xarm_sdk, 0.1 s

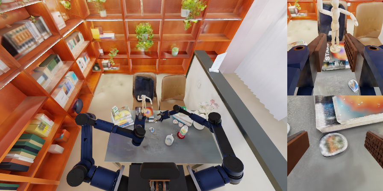R 610 -84 59, 13 68 -72, 98 -18 0, 71. L 463 93 383, 89 -6 -45, -7 -100 1, 25. Camera -75 57 1256, 66 1 -75, 0 -100 -2
right.set_servo_cartesian([609.7, -84.2, 59.4, 179.9, -44.0, 79.6])
right.set_gripper_position(802)
left.set_servo_cartesian([463.3, 93.2, 383.1, 179.4, -63.2, -3.3])
left.set_gripper_position(279)

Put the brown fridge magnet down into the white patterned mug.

right.set_servo_cartesian([608.0, -78.4, 49.5, 179.9, -44.0, 79.9])
right.set_gripper_position(817)
left.set_servo_cartesian([463.3, 93.2, 383.1, 179.5, -63.2, -3.5])
left.set_gripper_position(278)
